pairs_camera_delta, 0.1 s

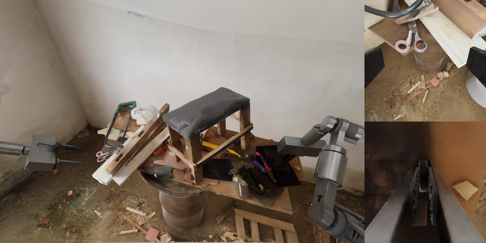R 528 187 875, 3 57 82, 99 10 -11, 8. L -492 160 807, 67 26 70, 48 56 -67, 89. Base. Head 0 40. Camera 731, 0 -77 -64

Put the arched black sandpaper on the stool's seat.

R: position x=-2 y=-5 z=-6 rotation rx=+0.3 ry=-0.9 rz=+1.5 grip=-8 | L: position x=+0 y=+0 z=+0 grip=-1 | base forward=+0 left=+0 turn_left=+0.0 | head pan=+0.0 tilt=-0.1
